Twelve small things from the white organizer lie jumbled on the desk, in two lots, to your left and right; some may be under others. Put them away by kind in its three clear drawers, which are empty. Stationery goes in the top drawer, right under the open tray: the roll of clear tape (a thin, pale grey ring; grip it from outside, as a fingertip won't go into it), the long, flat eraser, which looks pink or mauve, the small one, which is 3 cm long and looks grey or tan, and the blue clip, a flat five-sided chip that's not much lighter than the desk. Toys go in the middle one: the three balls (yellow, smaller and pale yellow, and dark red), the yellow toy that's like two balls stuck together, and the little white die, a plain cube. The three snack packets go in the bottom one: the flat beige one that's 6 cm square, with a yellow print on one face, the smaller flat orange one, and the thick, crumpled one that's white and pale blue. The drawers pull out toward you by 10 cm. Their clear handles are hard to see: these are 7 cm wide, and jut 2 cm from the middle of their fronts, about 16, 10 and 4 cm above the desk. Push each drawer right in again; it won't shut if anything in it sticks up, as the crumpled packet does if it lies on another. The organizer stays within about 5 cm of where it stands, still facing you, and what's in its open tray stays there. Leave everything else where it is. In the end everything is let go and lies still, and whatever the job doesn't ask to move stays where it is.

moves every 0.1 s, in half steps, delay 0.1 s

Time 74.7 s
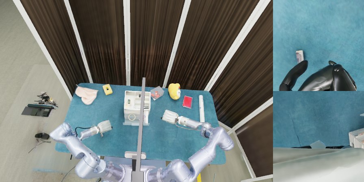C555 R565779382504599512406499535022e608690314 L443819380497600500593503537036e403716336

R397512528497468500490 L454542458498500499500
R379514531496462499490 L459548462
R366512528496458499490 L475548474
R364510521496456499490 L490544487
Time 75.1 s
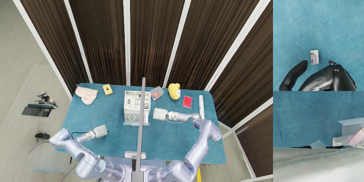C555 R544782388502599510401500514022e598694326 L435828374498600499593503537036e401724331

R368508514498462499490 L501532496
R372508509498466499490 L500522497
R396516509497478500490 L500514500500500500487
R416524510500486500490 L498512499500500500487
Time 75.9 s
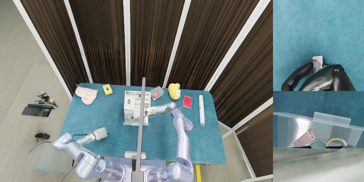C555 R510792393500600508401501485022e572712342 L434835372499600499593502536014e402732328

R498540496 L497488500500500500491
R498530496 L498472499
R498516499500500500518 L498446506
R498508499500500500518 L499428510
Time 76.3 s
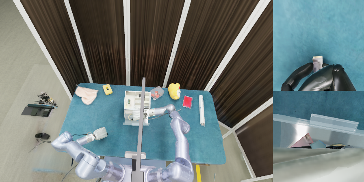C555 R510798393500600508401502485023e571718342 L435829371499600499593502536014e401726330

R498500499500500500509 L505410522506502502491
R498498499 L512402529506504502491
R500484497 L519392540509506502491
R500470497 L521386547512508502491
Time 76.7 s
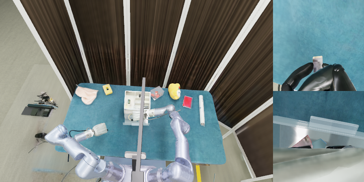C555 R509798392501600507401502484029e571717342 L437813375498600501594501534014e399711333

R500446494 L525384548512508502491
R502432491 L527386546512508502491
R520430486502504501500 L529398540512508502491
R537438478 L530410536510508503491
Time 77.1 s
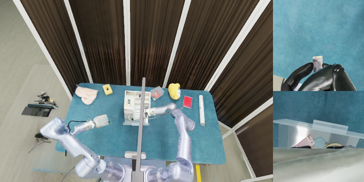C555 R510788389501600507401502485029e576705341 L442790383498600509596499529014e402692334

R564464473499516502500 L527440523506504502491
R586488473497526503500 L525462516504502501491
R607516470496536502500 L513484506
R613530472496542502500 L505492507
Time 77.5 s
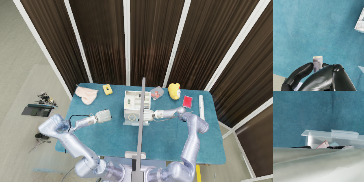C555 R525782383500600507400501496029e589695333 L447780387497599512597499526014e405683333

R618538469493546502500
R618538469493546502500
R616538468493546502500
R616538468495546503500
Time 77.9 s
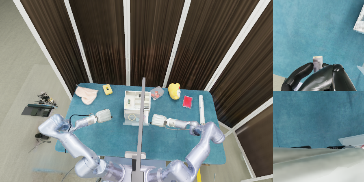C555 R548790376501600504404500527029e605695320 L448779387497599512597499526014e405682333

R607534470495540503500
R597532472495534503500
R569520480497522503500
R551516486499514502500
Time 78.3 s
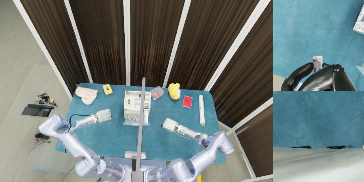C555 R571797369500600500414500552029e613698309 L448779388497599512597499526014e405682333

R522508495
R507504498
hold
hold
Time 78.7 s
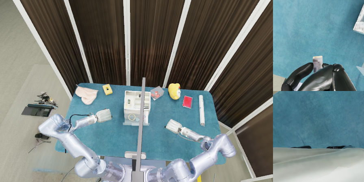C555 R574798369500600500416500554030e615699307 L448779388497599513597499526014e405683333

hold
L531504510504498498491
L561508520505494497491
L600512524505490491491
L616514530505488491491
L628516519502488488491
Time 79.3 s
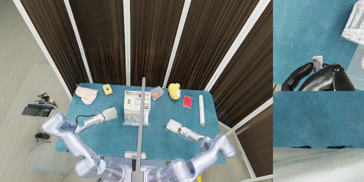C555 R574798369499600500416499554030e615699307 L461780394498598519595496531014e407687337

L630514513505488488491
L627514505502490488491
L623512500501490490491
L598518502501494493491
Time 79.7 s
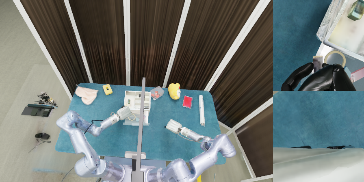C555 R574798369499600500416499554030e615699307 L486782398501597524592489539014e416699347

L578526498500498494491
L541538504
L524548502
L509552502
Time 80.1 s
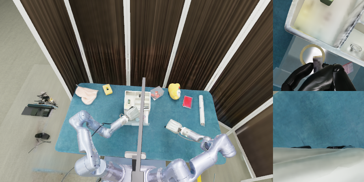C555 R574798369499600500416499554030e615699307 L499788399504597525591486540014e427709352

L501550498
L500540497
L498530499
L500518497497500500517
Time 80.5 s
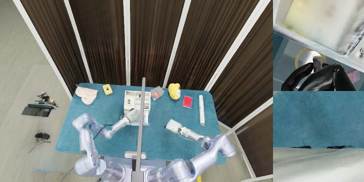C555 R574798369499600500416499554030e615699307 L500796400504597525590486540014e429716352

L498510496499500502517
L498502496500500500509
L500498497
L498484493
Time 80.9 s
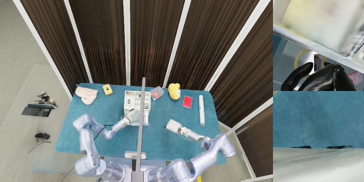C555 R574798369499600500416499554030e615699307 L500798399504597524591487540020e429716352

L498470490
L500450487502502501507
L501438480504502501507
L502442460515510504532
